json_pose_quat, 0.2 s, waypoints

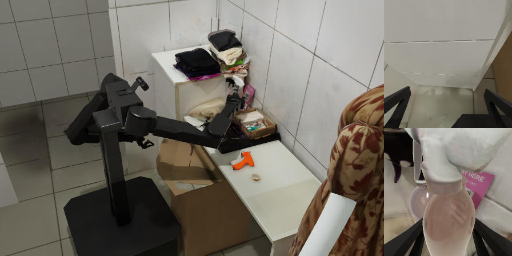R 793 -20 127, 70 69 -20, 70 -71 0, 58. L 317 264 -204, 85 8 -52, 0 -99 -15, 100. Base. Camera -333 -1624 1239, 37 74 -56, 89 -45 0
{"right": {"position": [0.793, -0.020, 0.127], "rotation": [0.239, -0.715, -0.294, -0.588], "gripper": 0.058}, "left": {"position": [0.317, 0.264, -0.204], "rotation": [0.067, -0.871, 0.037, -0.486], "gripper": 0.100}, "base": [0.000, 0.000, 0.000]}

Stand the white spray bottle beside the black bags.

{"right": {"position": [0.793, -0.020, 0.129], "rotation": [0.245, -0.716, -0.288, -0.587], "gripper": 0.044}, "left": {"position": [0.317, 0.263, -0.204]}}
